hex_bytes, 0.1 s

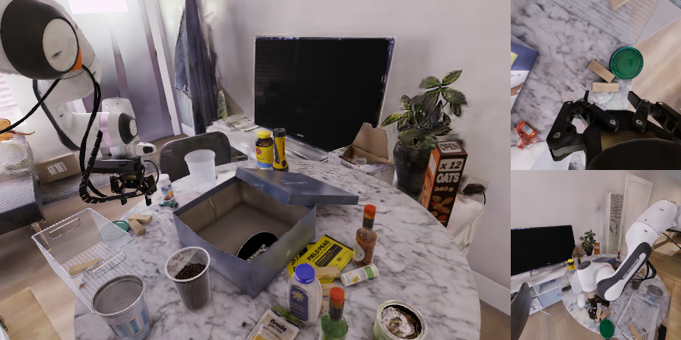R -433 516 767, -2 98 -18, -98 1 18, 88. Camera 578, -3 47 88, 100 7 0

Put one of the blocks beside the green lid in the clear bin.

7FB8017FE800800800000
